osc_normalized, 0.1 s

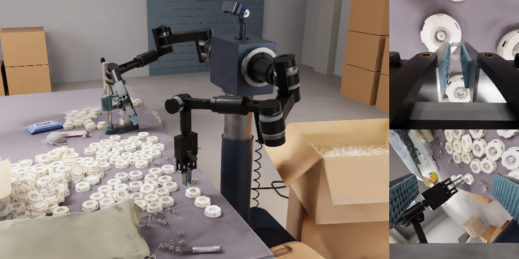R 492 -84 256, -9 85 -53, -38 -52 -77, 80. L 348 242 68, -1 1 -100, 92 39 -1, 12. Camera 868 1736 873, -33 -88 -34, -94 35 0

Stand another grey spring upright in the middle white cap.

[0.000, 0.000, 0.000, 0.000, 0.000, 0.000, -0.95, -0.033, 0.107, 0.016, 0.000, 0.000, 0.000, 0.73]
